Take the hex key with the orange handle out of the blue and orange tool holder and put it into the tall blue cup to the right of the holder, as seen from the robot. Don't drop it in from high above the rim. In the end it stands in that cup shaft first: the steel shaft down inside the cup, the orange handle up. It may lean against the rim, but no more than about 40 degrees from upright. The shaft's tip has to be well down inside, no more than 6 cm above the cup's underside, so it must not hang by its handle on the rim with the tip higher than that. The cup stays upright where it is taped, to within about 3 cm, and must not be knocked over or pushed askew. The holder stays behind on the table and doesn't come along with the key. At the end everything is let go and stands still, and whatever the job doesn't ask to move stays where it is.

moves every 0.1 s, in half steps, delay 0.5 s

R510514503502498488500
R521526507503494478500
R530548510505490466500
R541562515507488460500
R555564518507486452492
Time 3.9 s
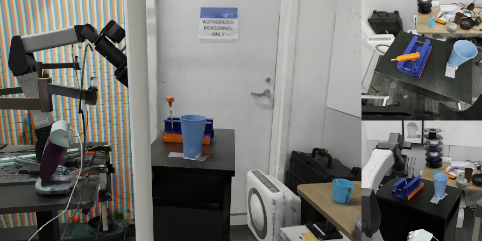C514 R454545539571569512515501401074

R566552517509484446492
R572538517509484440488
R574526518508484435493
R569516520508484435486
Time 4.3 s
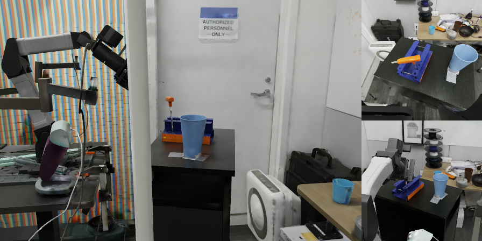C514 R455547539577562514516501401074

R565508521507484439495
R558506517506488449495
R546506513505490459496
R535504509502492467492
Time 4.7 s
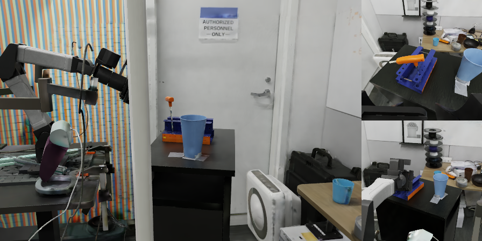C514 R463562542588542521523501403056

R527506507502494475500
R520514504501494484500
R516526503501494490500
R511534504500496494500
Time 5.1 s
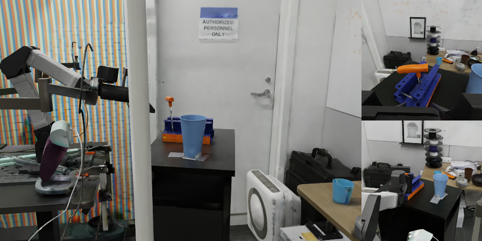C514 R472566545594517528529499404043

R510542503499496496500
R506546502
R499544502
R496542501500496506500
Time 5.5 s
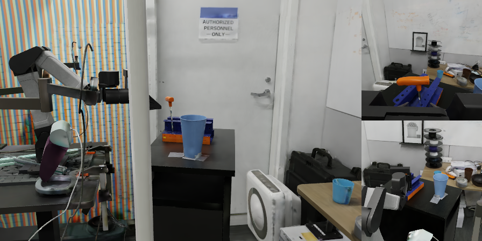C514 R477562546595502531531496405040

R492544499499498508500
R492548499499498510500
R492554498498498512500
R492556498498498512500
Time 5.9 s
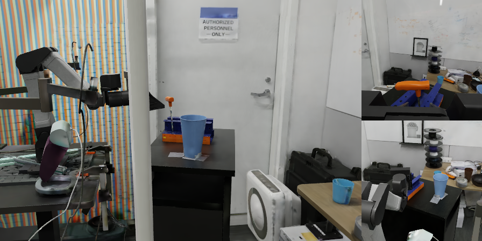C514 R480562547595496532532494405040

R494550498498498512500
R497530497499500508500
R499506497
hold
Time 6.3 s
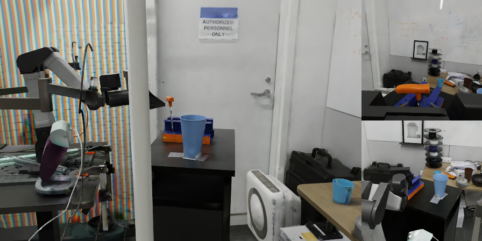C514 R480561547594493532532494405040

hold
R518498504
R531496508
R541492511498500499500
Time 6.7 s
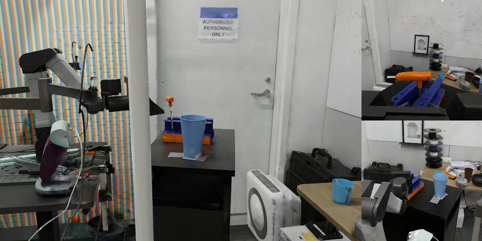C514 R479567547594498533533495406040

R544478512
R536470512498500493500
R530476510
R529482509
R530484510
R530480512
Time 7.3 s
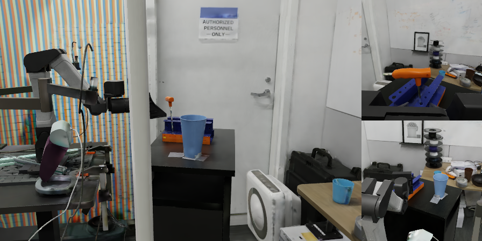C514 R482570547594501533533495406040

R529480514
R527480513
R522484511
R518484508
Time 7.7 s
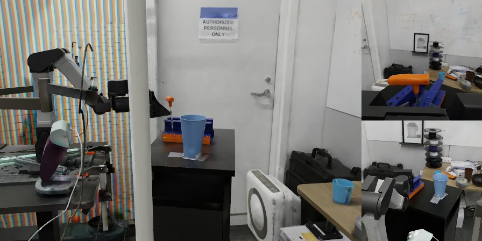C514 R485569547594500533533495406040

R515486507
R515486507
R513486506
R513486506
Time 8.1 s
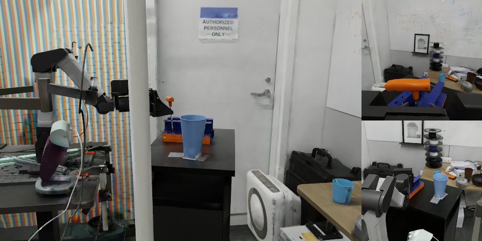C514 R488568548594499534534495406040

R511488506
R506496502
R503504499
R501508496
R501506498
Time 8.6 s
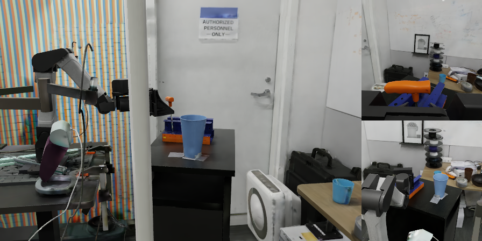C514 R489567549594498534534494406040

hold
hold
hold
hold
